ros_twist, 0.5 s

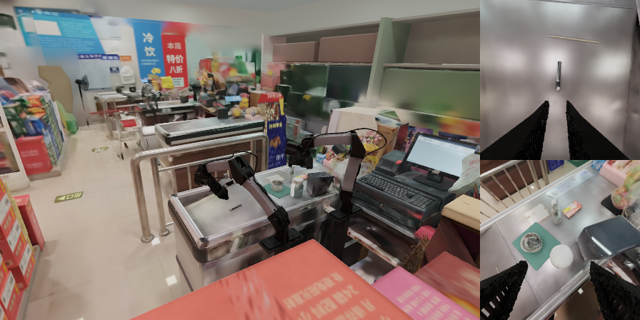R 283 -118 230, 54 -40 -74, -63 -78 -4, 93. L 423 313 74, 1 -58 -81, -100 -4 2, 28. Camera -743 891 836, 80 -47 -37, -50 -87 0

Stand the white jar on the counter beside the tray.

right_twist: {linear: {x: -0.001, y: 0.000, z: 0.002}, angular: {x: 0.00, y: 0.00, z: 0.00}}
right_gripper: {position: 0.094}
left_twist: {linear: {x: 0.000, y: 0.000, z: 0.000}, angular: {x: 0.00, y: 0.00, z: 0.00}}
left_gripper: {position: 0.029}
